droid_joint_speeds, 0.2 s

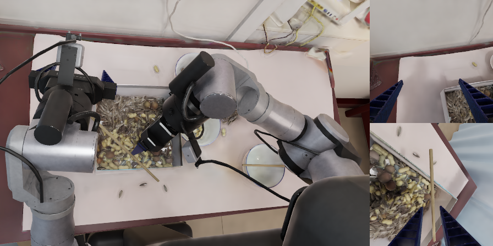R joints -61 -22 50 -93 -78 86 117, 256 92 142, -34 36 -87, -61 62 49, 32. L joints -7 9 8 -136 15 84 91, 435 229 204, 79 -11 -61, -13 -99 1, 103. Camera 150 201 862, 22 -30 -93, -7 -95 29

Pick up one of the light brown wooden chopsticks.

[0.07, 0.04, 0.08, -0.03, 0.08, -0.06, 0.04, 0.71, 0.00, 0.00, 0.00, 0.00, 0.00, 0.00, 0.00, 0.00]
